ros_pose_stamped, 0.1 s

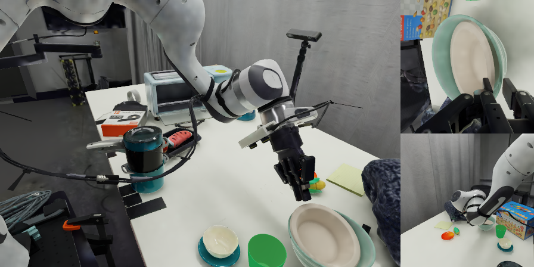R 653 -156 115, -9 -66 -75, 9 74 -67, 21. Camera 237 -435 519, 40 78 -47, 89 -45 0
pose: {position: {x: 0.6533, y: -0.1559, z: 0.1151}, orientation: {x: -0.060, y: -0.932, z: 0.356, w: 0.025}}
gripper: {position: 0.0212}

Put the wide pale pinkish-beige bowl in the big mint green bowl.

pose: {position: {x: 0.6536, y: -0.1581, z: 0.1151}, orientation: {x: -0.060, y: -0.931, z: 0.359, w: 0.024}}
gripper: {position: 0.0209}
